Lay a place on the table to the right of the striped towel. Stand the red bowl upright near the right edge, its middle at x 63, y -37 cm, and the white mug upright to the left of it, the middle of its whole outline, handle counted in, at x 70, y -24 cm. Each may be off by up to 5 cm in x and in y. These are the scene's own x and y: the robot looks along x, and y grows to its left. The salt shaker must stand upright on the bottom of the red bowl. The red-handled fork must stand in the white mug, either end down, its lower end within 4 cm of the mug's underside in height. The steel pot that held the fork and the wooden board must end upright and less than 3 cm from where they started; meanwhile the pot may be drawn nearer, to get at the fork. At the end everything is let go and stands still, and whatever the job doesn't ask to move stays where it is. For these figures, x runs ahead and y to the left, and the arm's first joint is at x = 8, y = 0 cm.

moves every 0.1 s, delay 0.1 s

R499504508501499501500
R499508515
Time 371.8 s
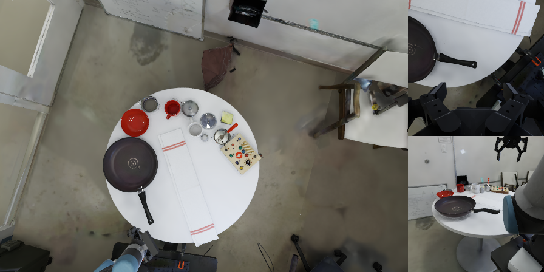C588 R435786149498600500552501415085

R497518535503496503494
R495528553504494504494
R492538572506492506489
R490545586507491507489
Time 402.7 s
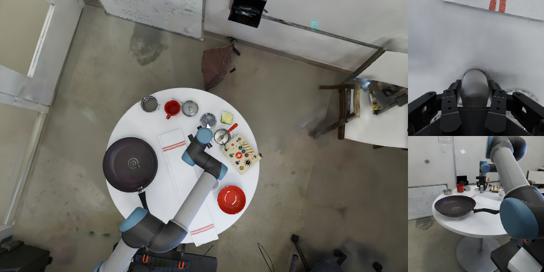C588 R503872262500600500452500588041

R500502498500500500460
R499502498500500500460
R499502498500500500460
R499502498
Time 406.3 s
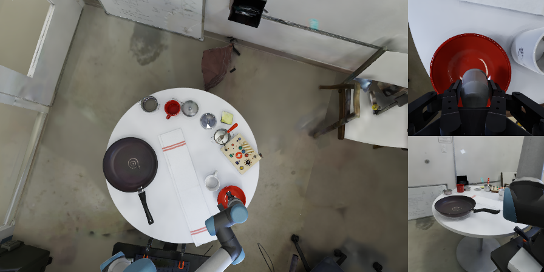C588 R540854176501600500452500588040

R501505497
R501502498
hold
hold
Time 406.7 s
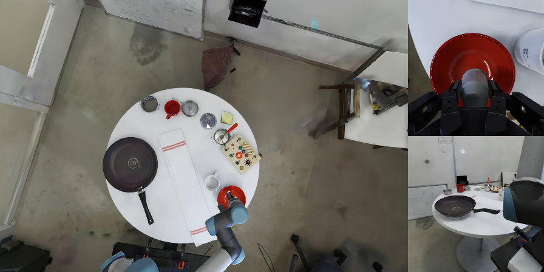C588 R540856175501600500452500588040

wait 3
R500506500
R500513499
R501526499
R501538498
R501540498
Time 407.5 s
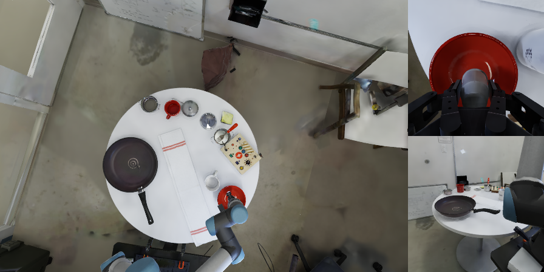C588 R540859175501600500452500588040

R501539498
R500532499
R500526500
R500517500500500500522
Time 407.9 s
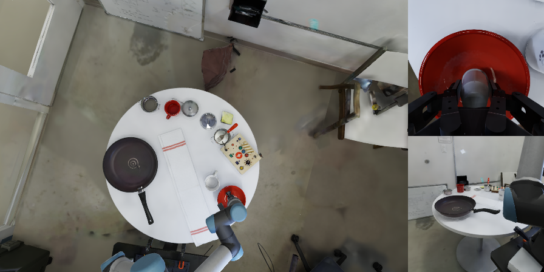C588 R541868174501600500452500588040

R500510500500500500522
R500505500500500500522
R500502500500500500522
R500501500500500500519
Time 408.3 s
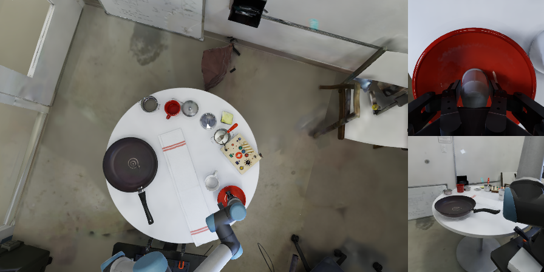C588 R541871174501600500452500588051

hold
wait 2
R500492500
R500484500
R500463500
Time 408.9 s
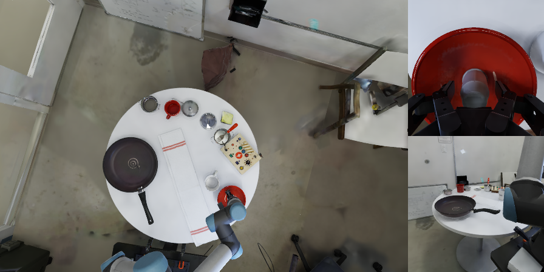C588 R541871174500600500452500588062

R500443501
R500422510
R500408519
R499417544503498495500
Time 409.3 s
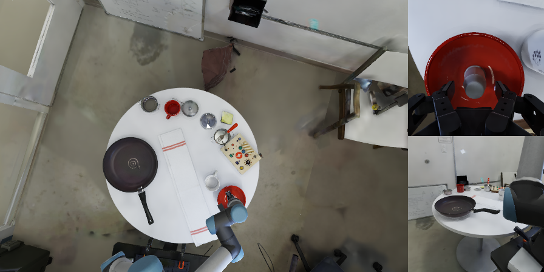C588 R540860174500600500452500588062

R497431567506496490500
R496451587509495487496
R494467601510494485500
R494477609511494484494
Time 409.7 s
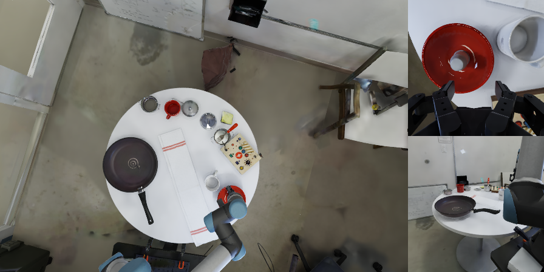C588 R540844188506600504450500587062

R493485613511494484490
R493489615511494484495
R492491616511494484500
R492491616511494484495
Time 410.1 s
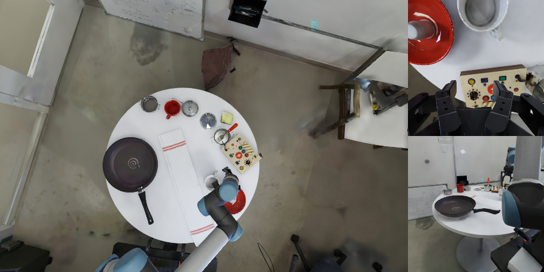C588 R539840214518597513446499584054

R492492616511494484500
R492492615510494485500
R492493613509495486500
R492495603508495488500
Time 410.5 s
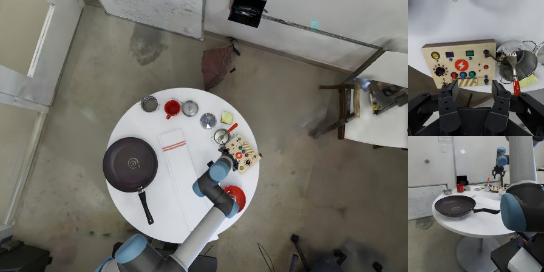C588 R538839241530593522442499581051

R492497593508496488500
R493501573507496489500
R495503556507497490500
R496503536505497493500
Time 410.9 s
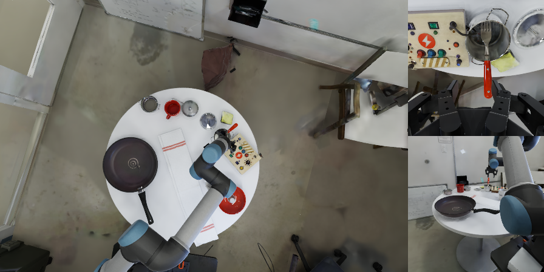C588 R536839264538588529439500579051

R498501522503498495500
R498500512502499497500
R499498507
R499498505
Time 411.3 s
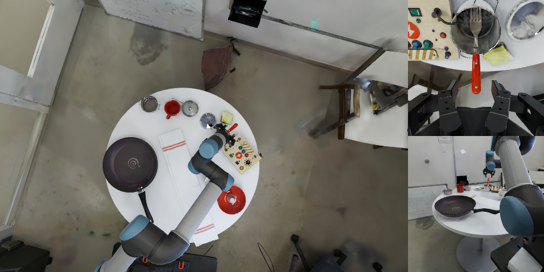C588 R536840270541585533437501578051

R499497503
R499497503
R499498502
hold
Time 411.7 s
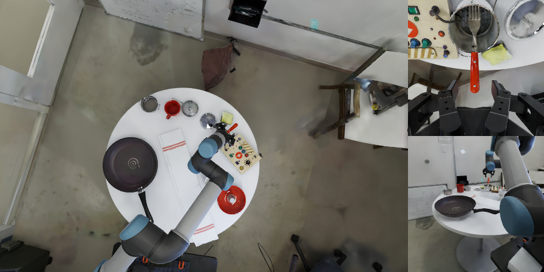C588 R536840271542585533437501578051

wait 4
R504505501
R507509503500499501500
R514520508
R520529512500497500500
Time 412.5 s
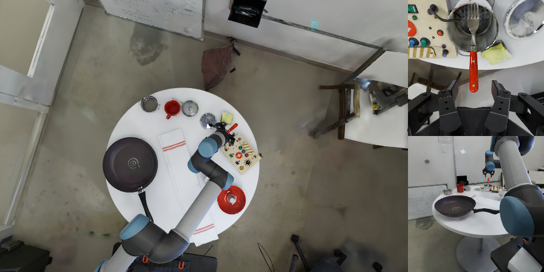C588 R536841272542585533437501578051

R522533513
R522535514
R518531512
R515527510
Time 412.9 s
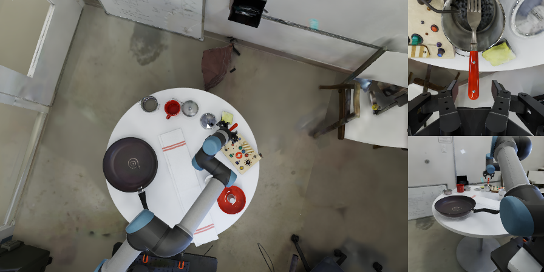C588 R540848275541585534435501576051

R511519506500500501460
R507512503500500501460
R504506501500500501460
R503503499
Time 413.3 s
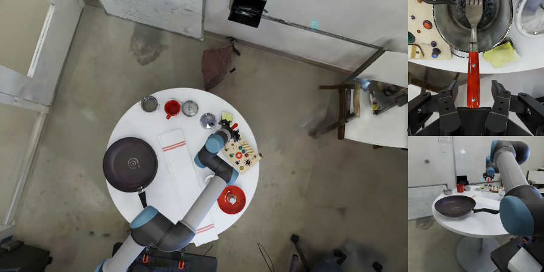C588 R543853277541585534435500576044

R502502499500500500463
R502501499500500500478
R502501499499500500483
R501501499499500500483
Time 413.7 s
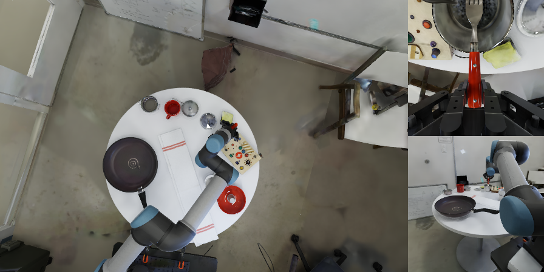C588 R543853277541585535435500576017

R501501499499500500483
hold
hold
hold
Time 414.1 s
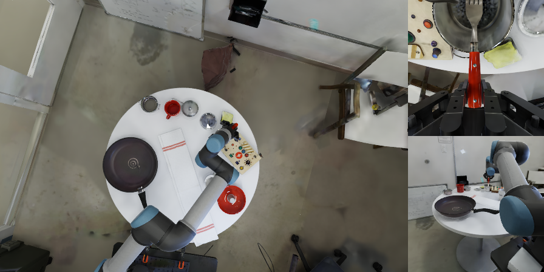C588 R544853277541585534435501576017

R501493501
R502485504
R504463507
R507443510
R506423499502500499490
R504407488503500498490
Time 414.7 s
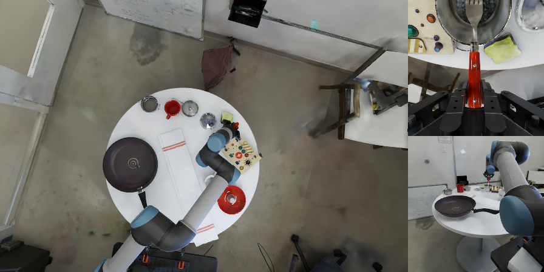C588 R545848278540585533435501576017

R496411462506500494490
R490421439509500491490
R482440419510500489490
R477456405511500488490
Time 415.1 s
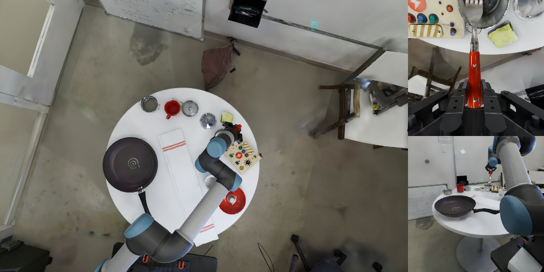C588 R545828271543583536435501576017

R473468396510500488490
R471475392510500489490
R470479391509500490490
R469482391509500490490
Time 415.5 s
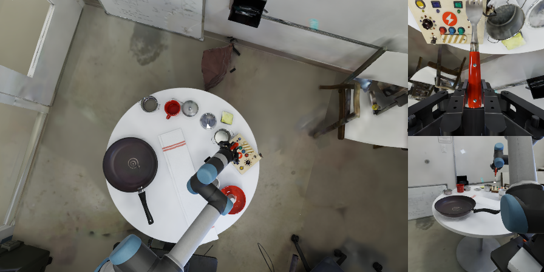C588 R540821247551575542436501576017

R471485400508500491490
R474488410508500491490
R479492430508500491490
R484496447508500491490
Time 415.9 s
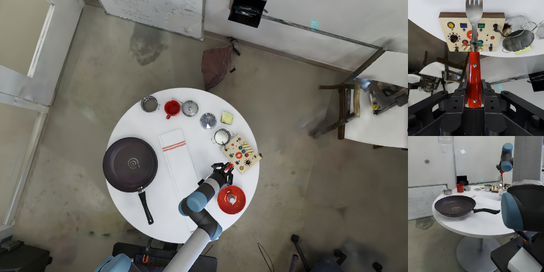C588 R533818223556568547436501577017

R489497466506499493490
R492497480504499495490
R495496489503499497490
R497495495
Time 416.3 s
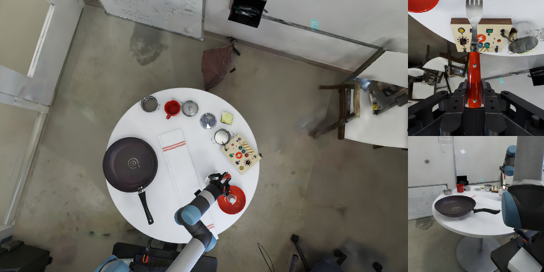C588 R531818213560563550436501577017

R498495498
R498495499
R498495500
R499496500
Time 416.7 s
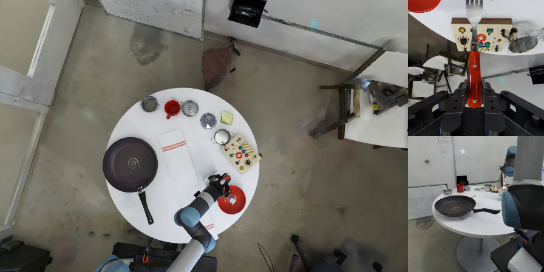C588 R530818212560562551435501576017

R499498500
hold
hold
hold
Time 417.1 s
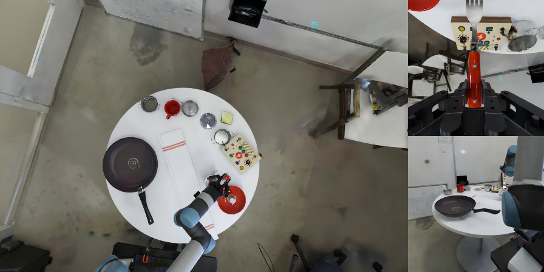C588 R530817212560561551435500576017

hold
R500508500
R499515499
R497532498
R495547496
R492558493
R489564491
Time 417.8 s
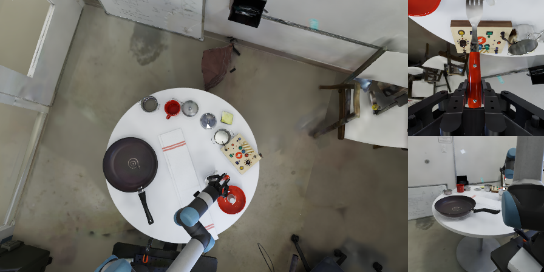C588 R529823211560561551435500576017

R489559490
R489552491
R490541492
R491533493
